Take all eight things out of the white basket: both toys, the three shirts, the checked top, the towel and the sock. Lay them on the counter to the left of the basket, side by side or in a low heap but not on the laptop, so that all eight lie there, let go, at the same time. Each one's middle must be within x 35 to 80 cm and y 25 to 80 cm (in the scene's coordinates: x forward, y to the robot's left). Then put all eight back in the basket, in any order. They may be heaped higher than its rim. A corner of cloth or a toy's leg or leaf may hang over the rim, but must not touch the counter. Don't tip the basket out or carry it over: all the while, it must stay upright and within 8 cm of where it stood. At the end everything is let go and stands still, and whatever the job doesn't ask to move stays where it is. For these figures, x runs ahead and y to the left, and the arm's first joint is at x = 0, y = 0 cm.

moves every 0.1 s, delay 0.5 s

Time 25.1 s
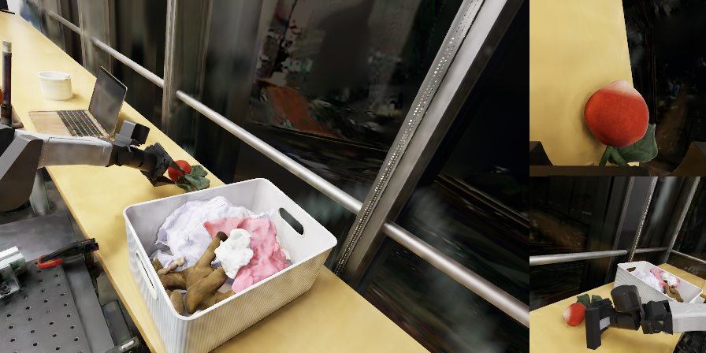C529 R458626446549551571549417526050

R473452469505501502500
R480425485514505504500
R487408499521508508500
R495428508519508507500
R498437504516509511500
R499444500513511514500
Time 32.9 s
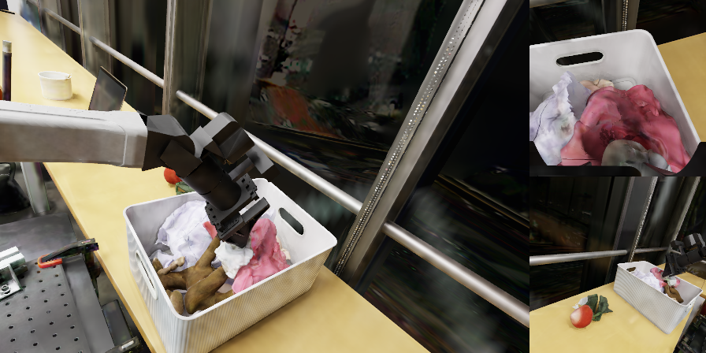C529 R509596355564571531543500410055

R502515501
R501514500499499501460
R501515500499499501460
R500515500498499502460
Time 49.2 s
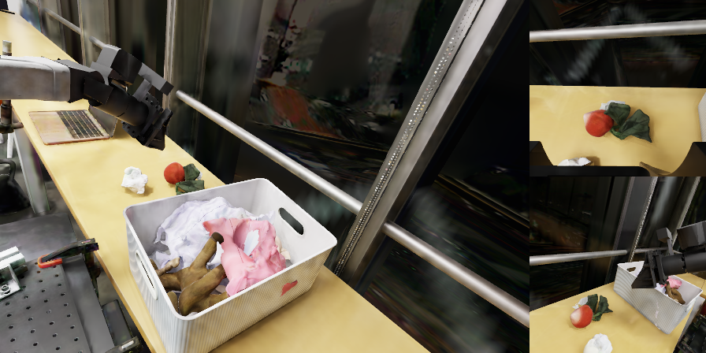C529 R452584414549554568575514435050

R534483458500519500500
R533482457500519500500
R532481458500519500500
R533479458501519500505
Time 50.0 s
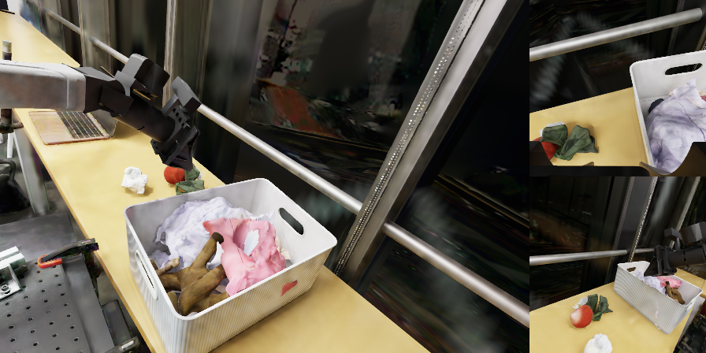C529 R473584396567556549551514415050

R534495462499519502500
R534500462498519503500
R531503463497518503500
R525504466497516503500
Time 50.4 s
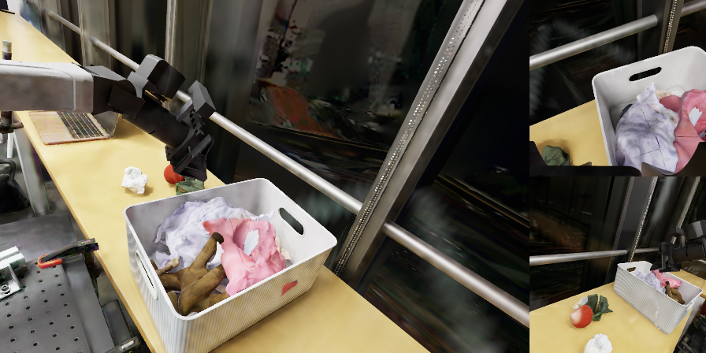C529 R484581385574555537536514408055

R519502471497514503500
R515500476498512502500
R513499480499510502500
R510499481499509502500
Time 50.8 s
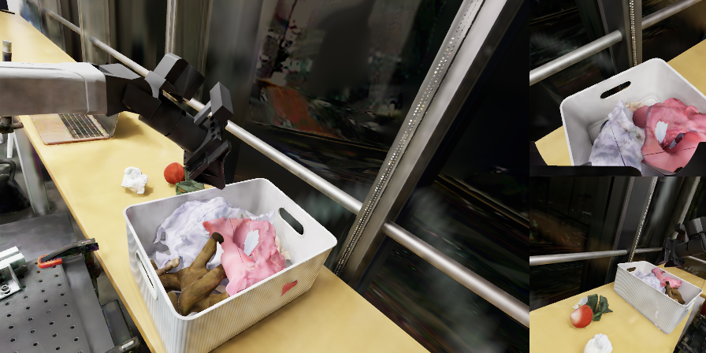C529 R496578375580555525519516403055

R509499483498508501500
R508499484498507501500
R507499485498507501500
R507499486499506501500
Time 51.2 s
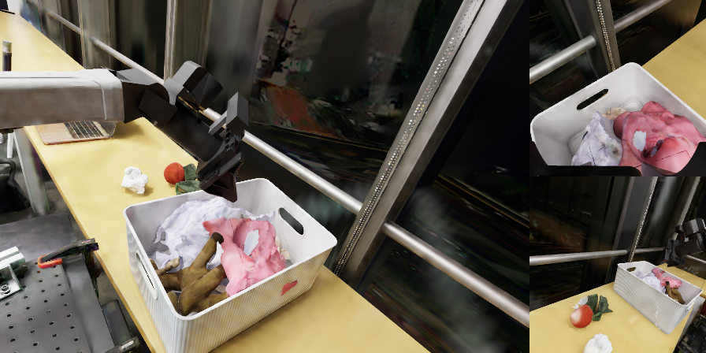C529 R503579368581556515508515401055

R507499485499506501500
R506499486498506501500
R504499489498505501500
R502499492499504501500
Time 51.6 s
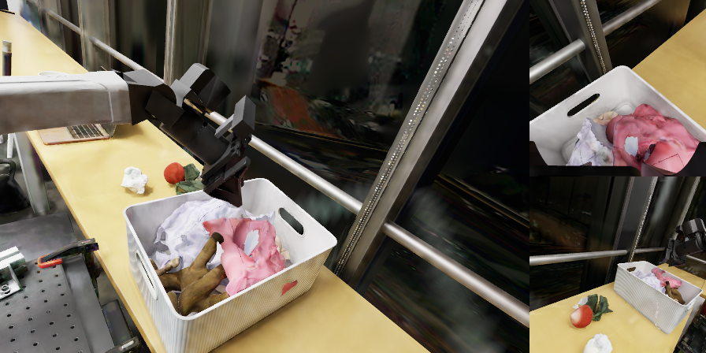C529 R506579365582557510502515401055

R500499492499503501500
R500499493499503501500
R500499493499503501500
R501498494499503500500
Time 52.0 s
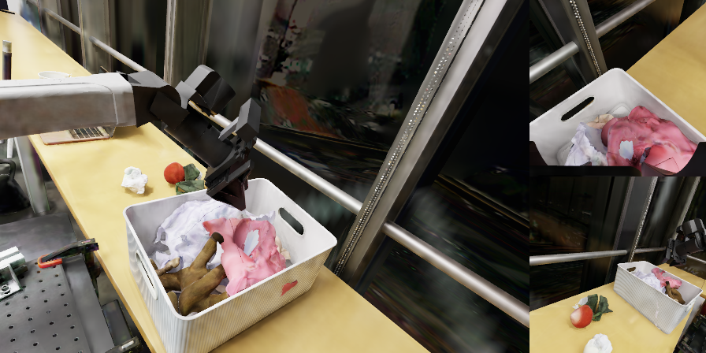C529 R508579364582557508499515401055

R501499495
R501500497
hold
hold
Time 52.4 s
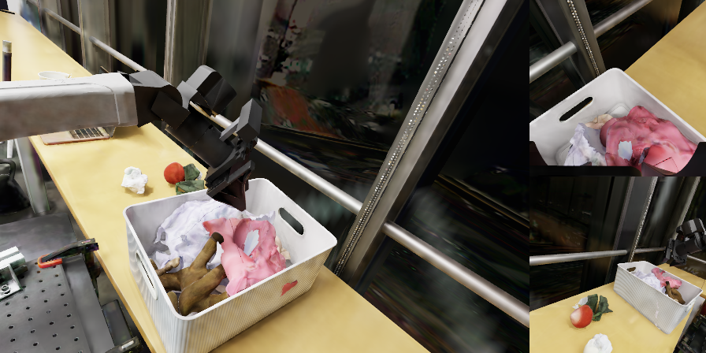C529 R508579363581558507498515401055

hold
hold
hold
R505509506499498499500
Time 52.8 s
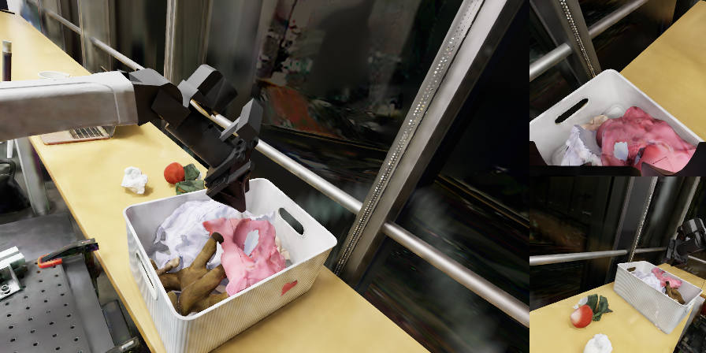C529 R508579361581558505496514401055

R511519511499496499500
R516530517498495499500
R518539519497494499500
R514533515498494500500
R511529514499494500500
R509522513500495499500
R509519512501495499500
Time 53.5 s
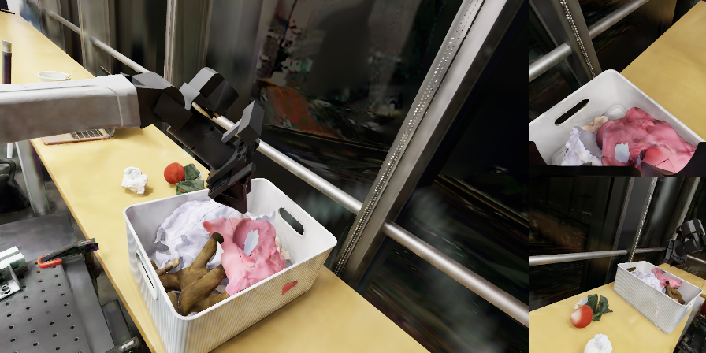C529 R510581363582557505496514401055

R506516510500495500500
R505519508500496501500
R504519507500496501500
R504518507500496501500
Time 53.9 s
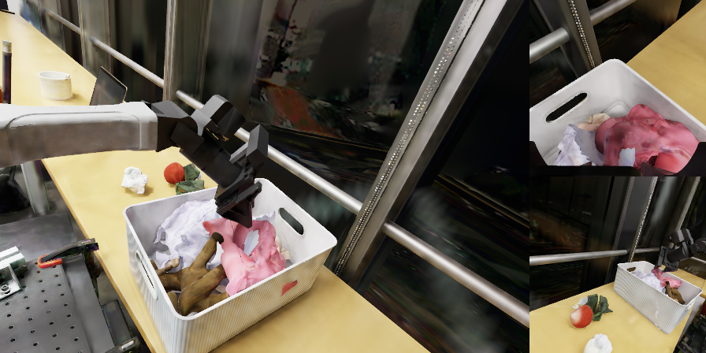C529 R514592366581558505498511401055

R503516506500496501500
R502516507500496502500
R502516506500496502500
R502516506500496502500
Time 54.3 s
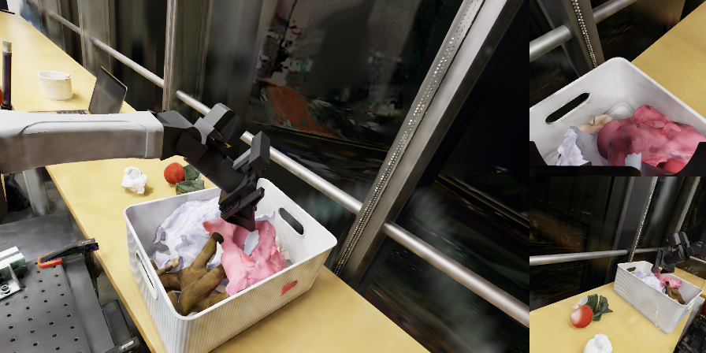C529 R516595368581558506499511401055

R502515506500497501500
R502510506500497500500
R501507506501497500500
R501506506501497500460
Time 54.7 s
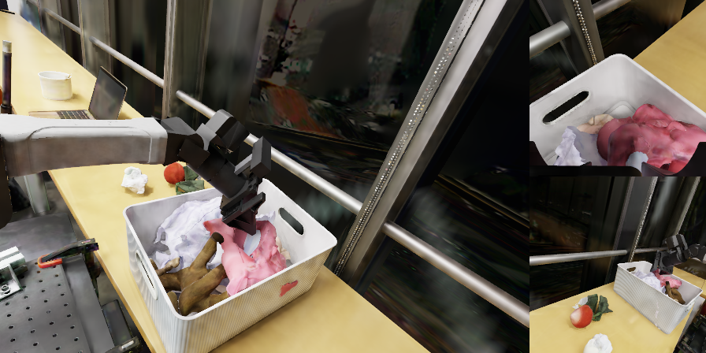C529 R517598368581558506499511401055

R500506505500497500460
R500506505500497500460
R500506505500497501475
R499506504500497501475
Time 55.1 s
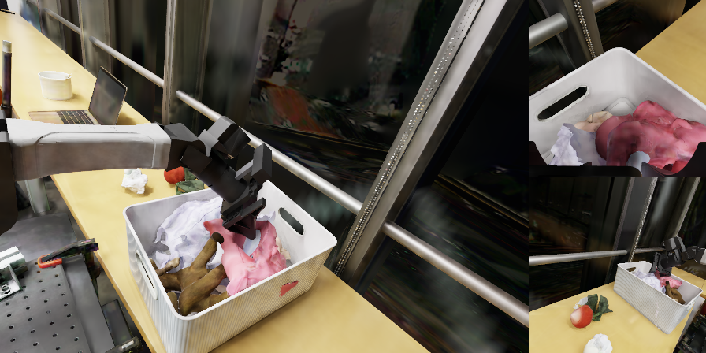C529 R517601368580559506499510401055

R499506503500497501475
R499504502
R498502502
R498500501
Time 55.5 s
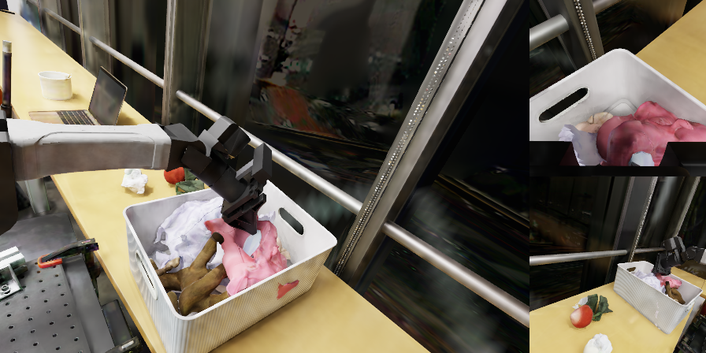C529 R517601369581559506500511401026

R498499500
hold
hold
hold
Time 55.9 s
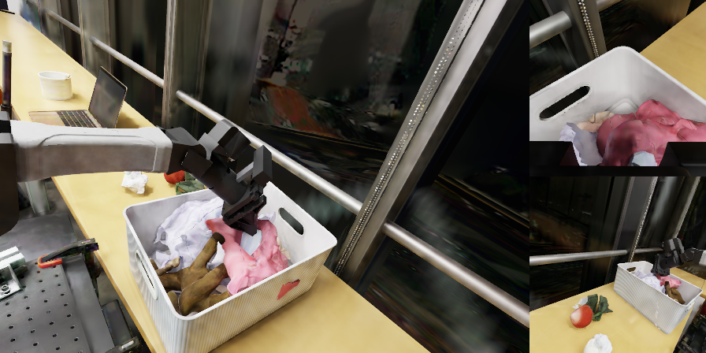C529 R518602369581559508502511401026

R499499499
R499499499
R499499499
R499499499
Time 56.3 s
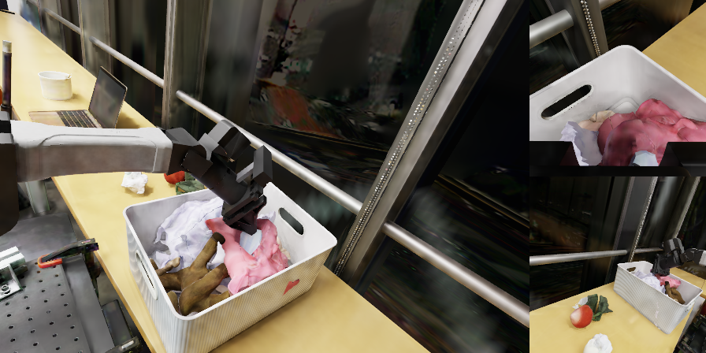C529 R517602370580559509503511401026

R499499499
hold
R496488497500500499490
R493476495500501498490
R489460492500501496490
R486443489501501494490
R485427487502501491490
R485415487503501489490
R489430491502501490490
R490436492501501490479
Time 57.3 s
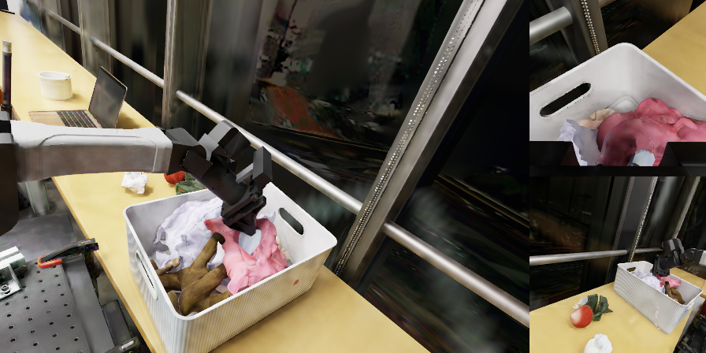C529 R517603369579560508503510401026

R490438493501501490479
R491449494501501491480
R494453495502502491490
R497457496503502491490
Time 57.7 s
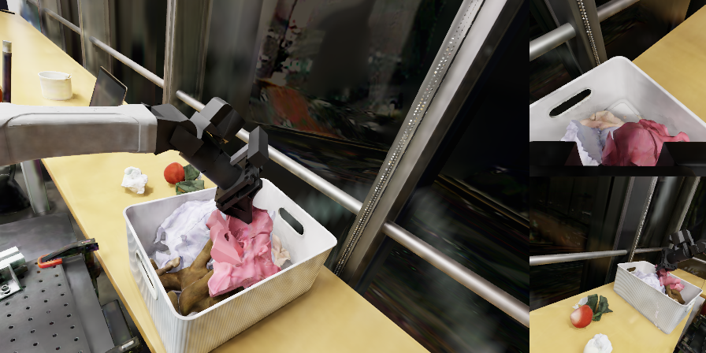C529 R512588365581558509503511401022

R499462497503502491490
R500464498503502492490
R500464498503502491490
R500465499503502492490
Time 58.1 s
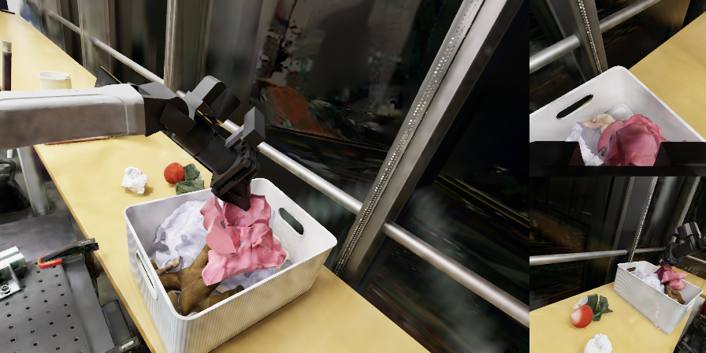C529 R510582364581557509504509401021

R500473499503501493490
R502484501502501496490
R502498501
R503508502
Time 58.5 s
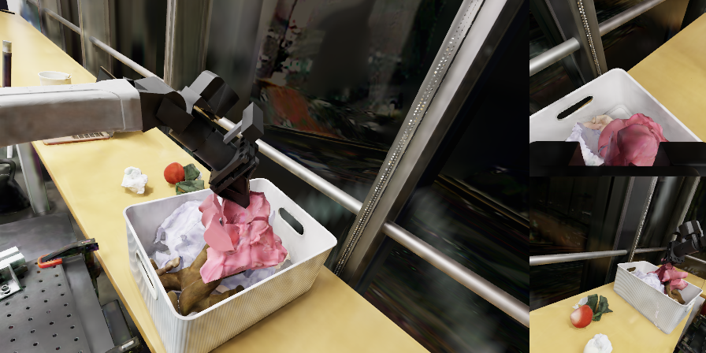C529 R510580364582556508504509400020

R502514502
R502515502
R502515502
R502514502
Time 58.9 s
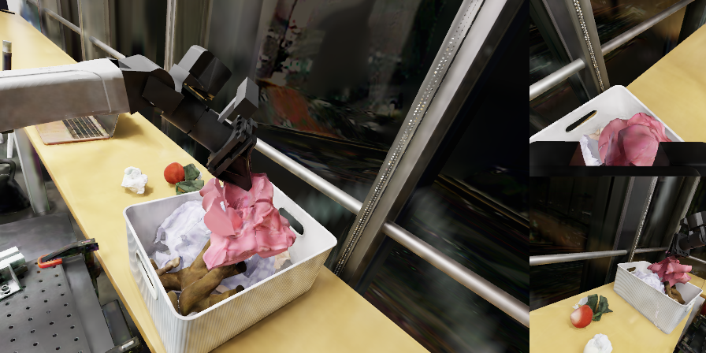C529 R509569363586550509503512401020

R502514502
R501512502
R501507501
hold
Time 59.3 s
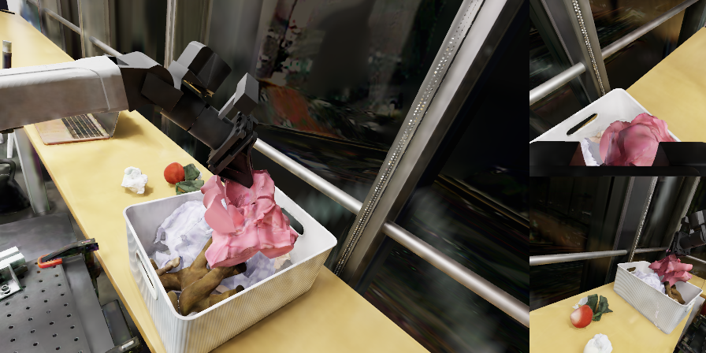C529 R509568363587549509503512401020

hold
R499498500
hold
hold
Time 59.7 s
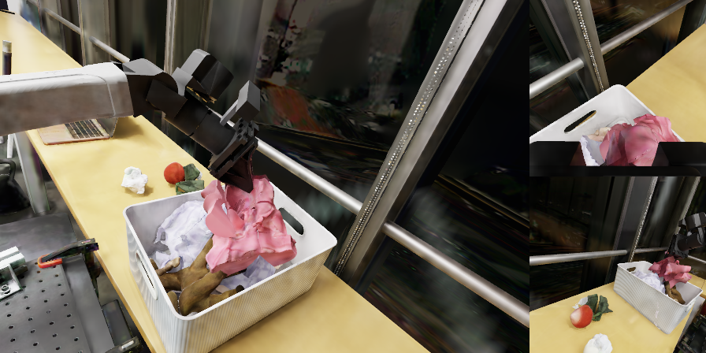C529 R510572364586551508503511401019

hold
R499498500
R500498500
R500497500
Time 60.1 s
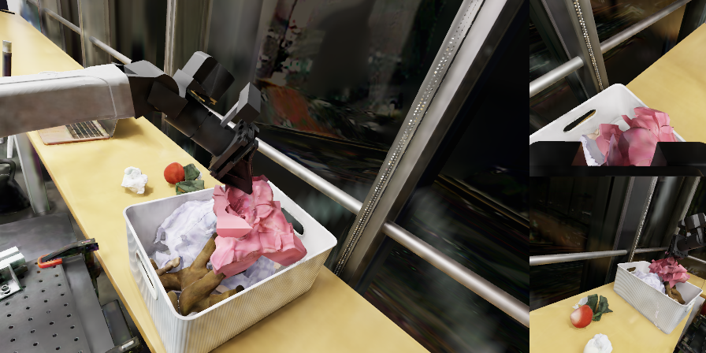C529 R510572364586551508503511401018

R500497500
R500497500
R500498500
hold
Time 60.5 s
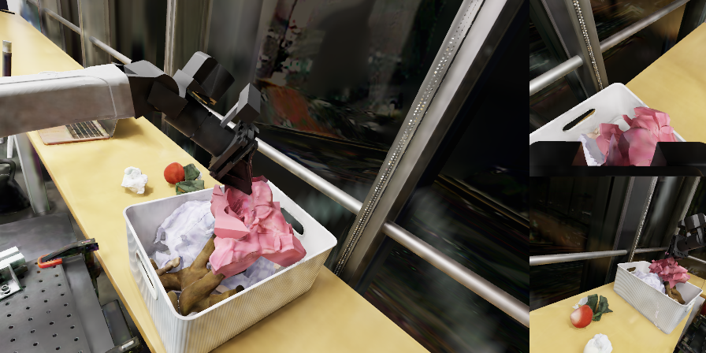C529 R510573363586551507502510401018

hold
hold
hold
hold
hold
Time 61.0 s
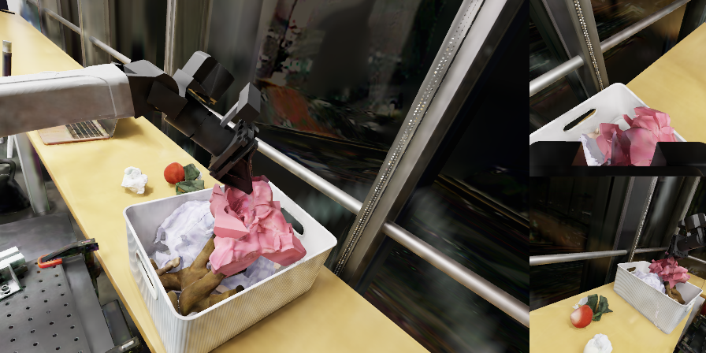C529 R510572364586551508503511401018

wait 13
R492486498501498498490
R485474496501496496490
R475455493501494494490
R469437494502492491490
R461427497503490489490
R455431499502488491490
R448446507500485494490
R445461515498482497490
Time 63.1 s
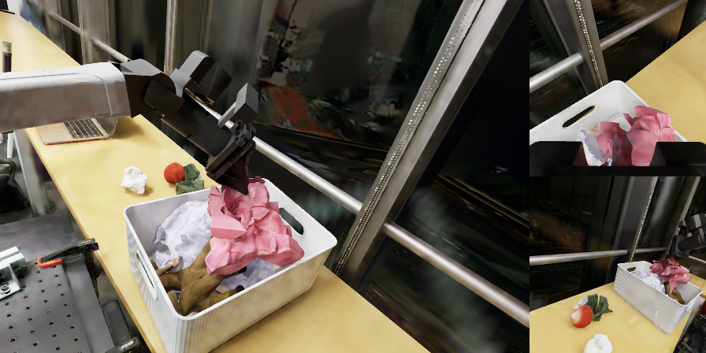C529 R507572362585552508504510401018

R447481522496482500490
R451495525495482502490
R456502524495483502490
R470508515494488503490
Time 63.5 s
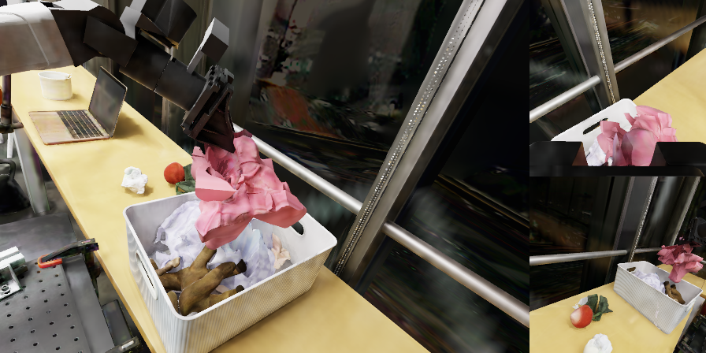C529 R495545361590539521516516402018

R471508516495489502490
R469506519496488502490
R461505524496485502490
R468503518497488501490
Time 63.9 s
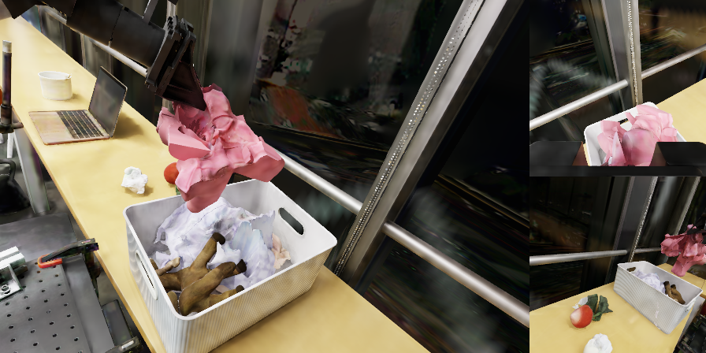C529 R479537369586536537533516407018

R468503517497488501490
R468503518497488501490
R463502522497486501490
R469503518497488501490
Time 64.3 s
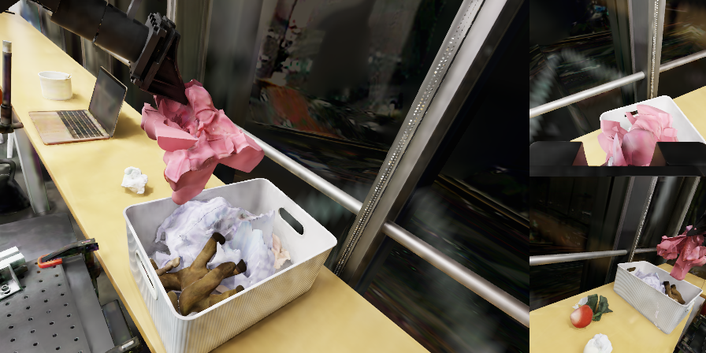C529 R472538374581538544542514410018

R468503518497487501490
R468503519497487501490
R464503522497486501490
R469502518497488500490
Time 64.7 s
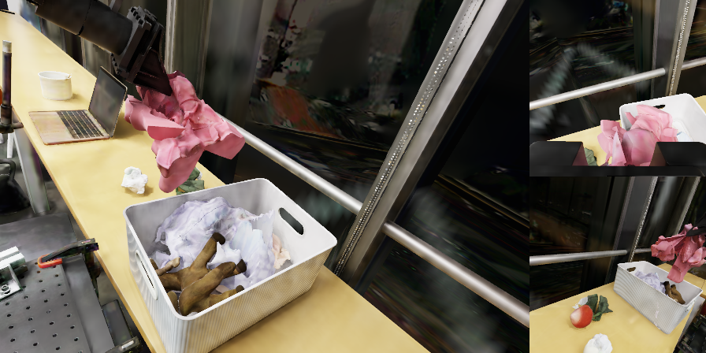C529 R461538382574539554554514417018

R469505520497488501490
R470510522497488501490
R467513526496487501490
R473513523496489501490
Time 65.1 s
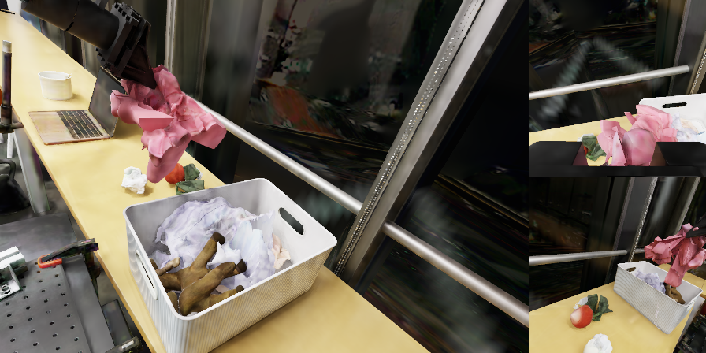C529 R453539388567541562562514423018

R474519525496489502490
R475524527495490502490
R470529531495488502490
R476527527495490502490
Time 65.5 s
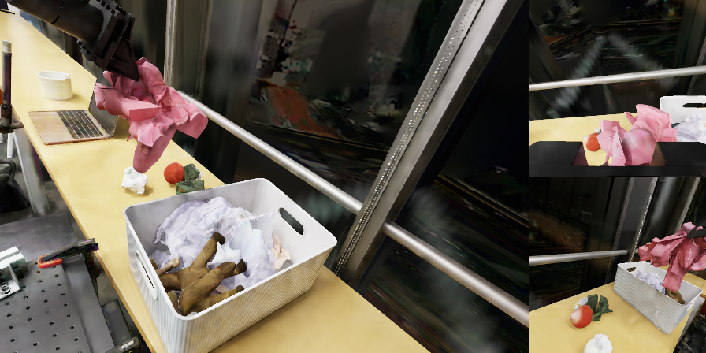C529 R443539393559541569571514431018

R476531528495491502490
R477534529495491502490
R474538532495490502490
R479533528495492502490
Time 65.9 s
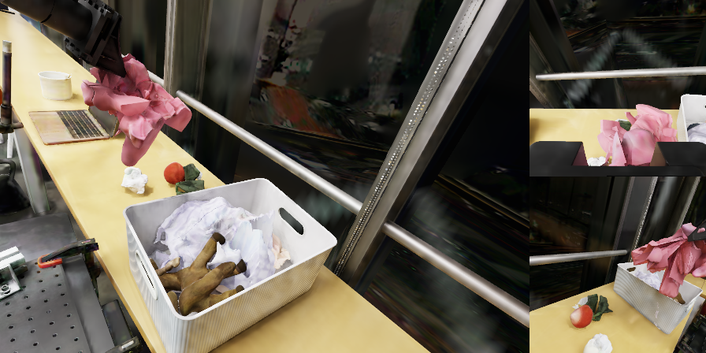C529 R433541400550543575578515439018

R478534528495492502490
R477535529496492502490
R473536531496491502490
R478531526497493502490
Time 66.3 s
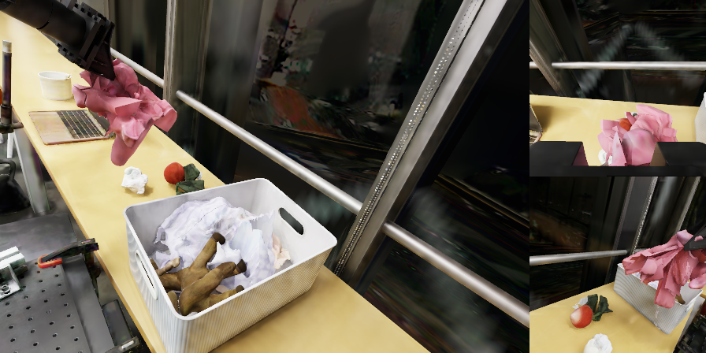C529 R425546406542546578583515446018

R477534527496493502490
R475536528495493502490
R472539531495492502490
R477534526496493502490
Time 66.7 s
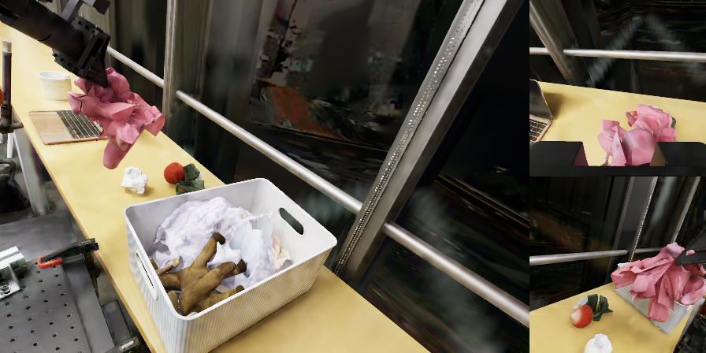C529 R418553412535549580587515453018

R477531525497493502490
R476527526498494502490
R473529529499493502490
R477526525499494502490
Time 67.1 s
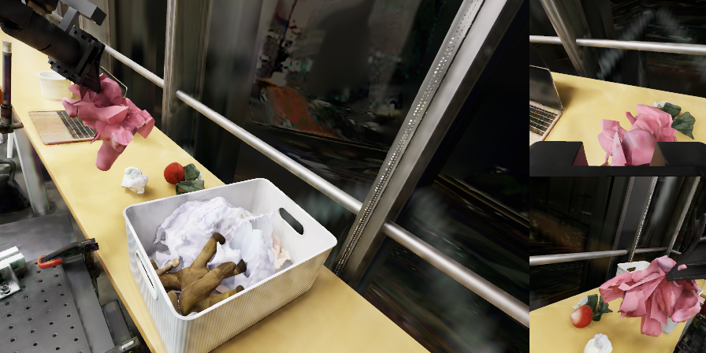C529 R410561419528553580590515458018

R478533523498495502490
R480536522497495502490
R479541524497495502490
R482538520497496502490
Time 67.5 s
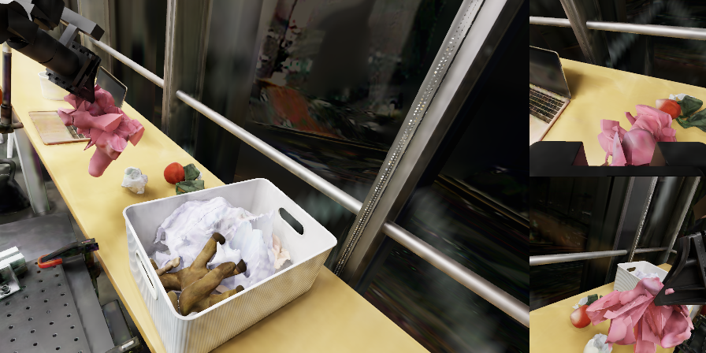C529 R404568423523556580592515463018

R482543517497496502490
R483546514497497501490
R483552515497497501490
R487544513497498501490
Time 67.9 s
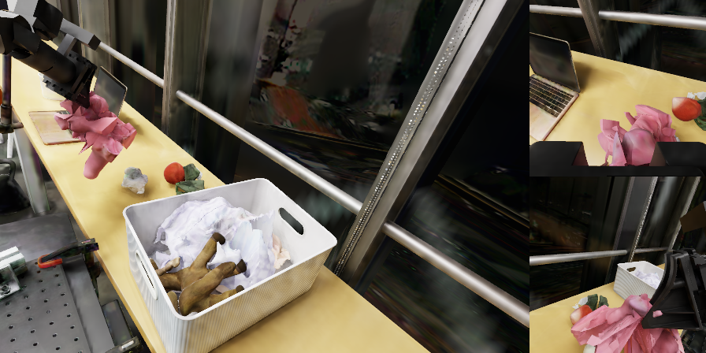C529 R398575429518557580593516468018

R488548512497498501490
R490552510497498502490
R490557509497498502490
R491548508497499501490
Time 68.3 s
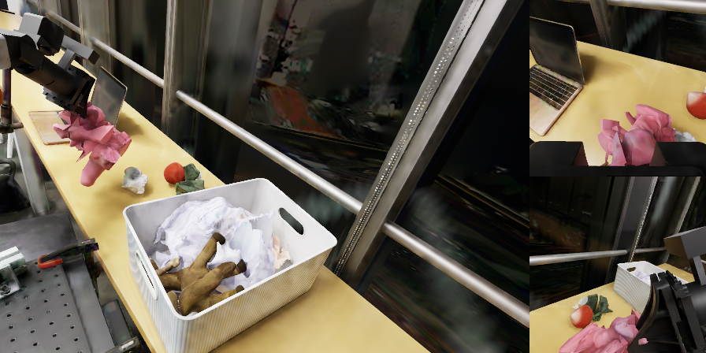C529 R393586432513560579595516472018

R490547508497499501490
R490542507
R490540506
R491540505498499501490
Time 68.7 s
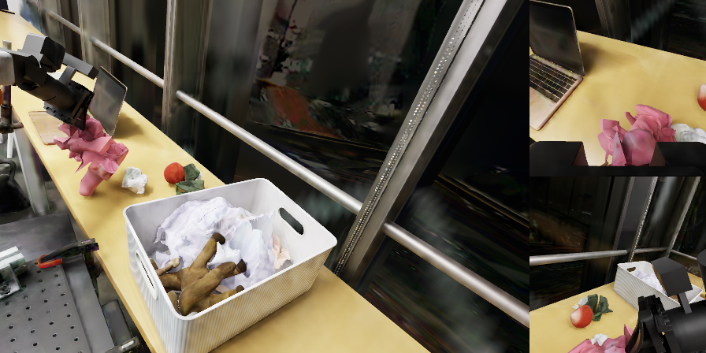C529 R391596434512562578595515473018

R493534505
R493532504
R494530503
R493530502497499501490
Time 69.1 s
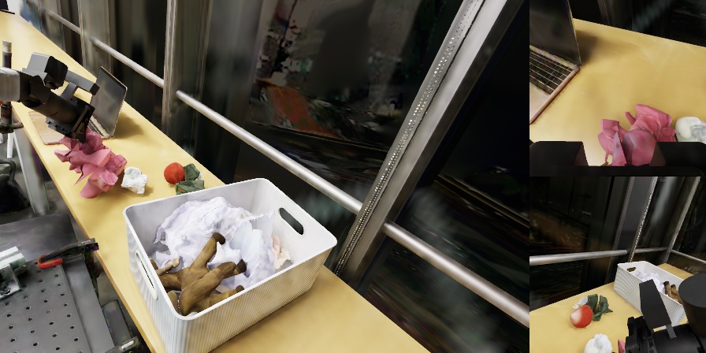C529 R390605435512563577595515473018

R493532501497499501490
R493533501496499501490
R492533500496499501490
R493532500496499501490
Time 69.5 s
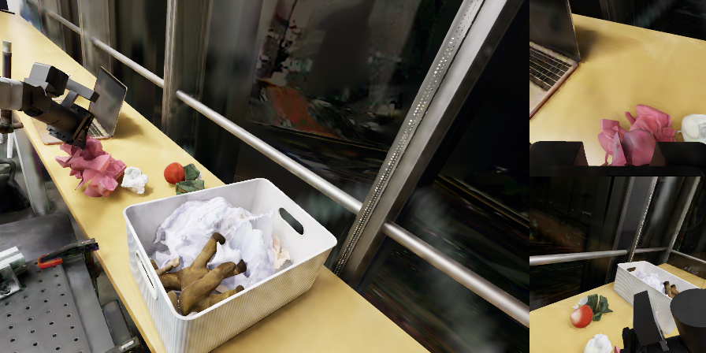C529 R389609436511562577595516474018

R493528499496499501490
R494525499497499501490
R494523499497499501490
R494523499497499501490
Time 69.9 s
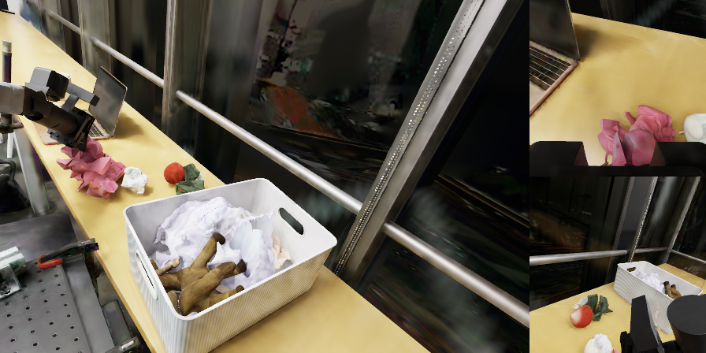C529 R389612436511562577595516474018

R495523499496499501490
R495523499496500501490
R495521498496500501490
R496515498
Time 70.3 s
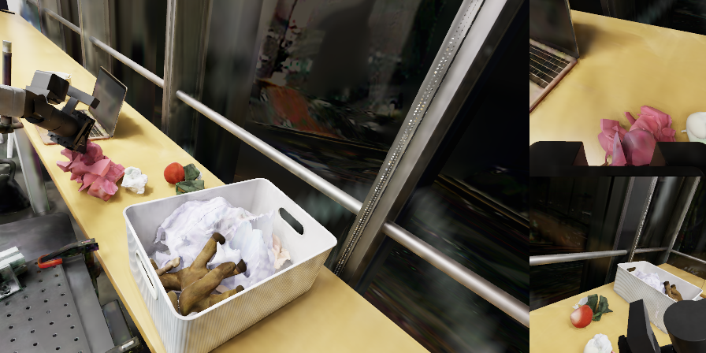C529 R389613436511562577595515474018

R498506498
hold
hold
hold
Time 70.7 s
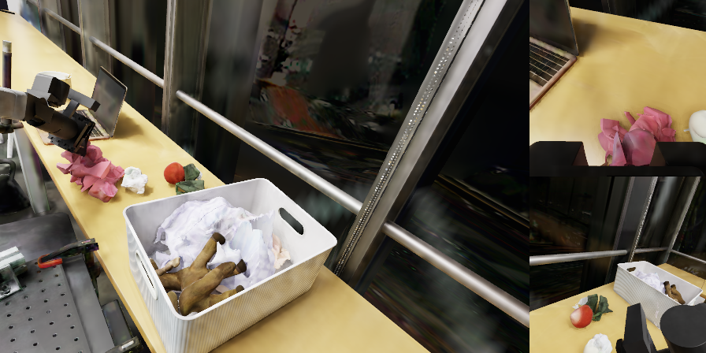C529 R388618437510564576595515474018

hold
hold
hold
R501504499
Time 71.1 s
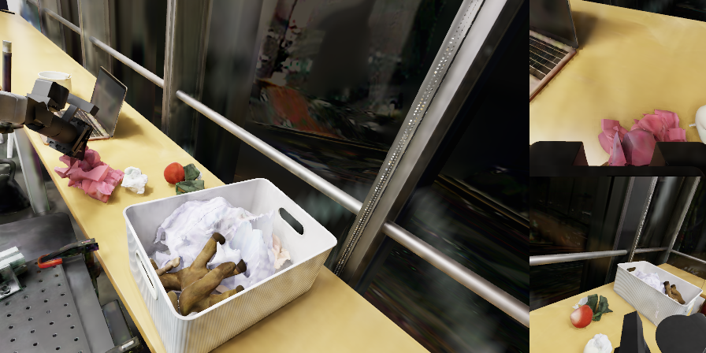C529 R387619436510565575595516474018

R501508500
R501507500
R501504501
R501503501500500500540
R501503501500500500540
R501503501500500500537
R501503501500500500516
R501503500
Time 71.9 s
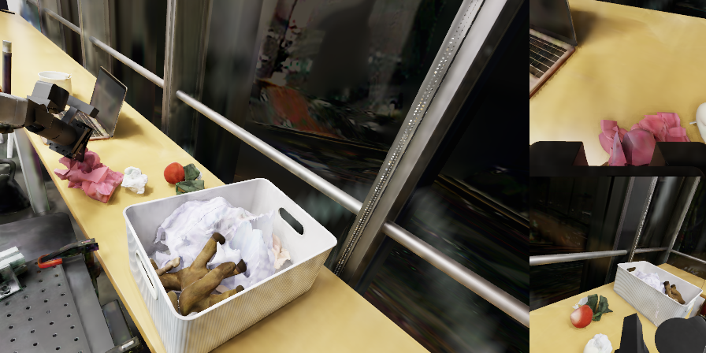C529 R387620436510565575595516474018

R501503500
R501502499
hold
R500485500501498498500
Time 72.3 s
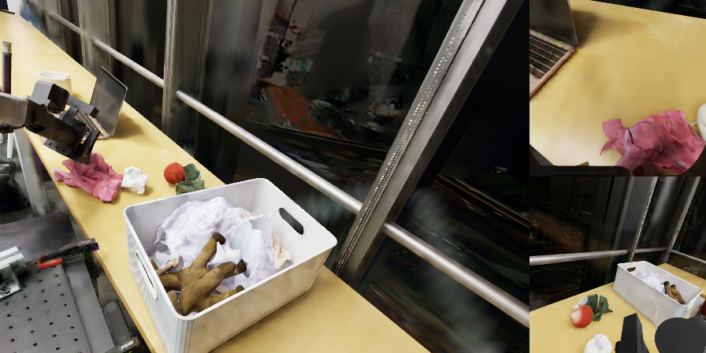C529 R387620436510565576595516474060

R500469500502497496500
R500447500503495493500
R501425501505494491500
R501428503506494492500
